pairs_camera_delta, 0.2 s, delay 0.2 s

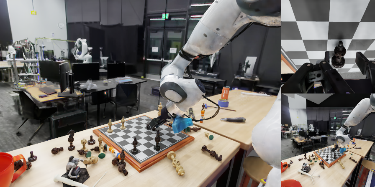R 69 177 836, -49 62 61, -72 10 -68, 46. Camera 416, 5 -97 -24

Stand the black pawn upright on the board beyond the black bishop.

position x=+5 y=-3 z=-1 rotation rx=+2.0 ry=-0.6 rz=+1.0 grip=+1
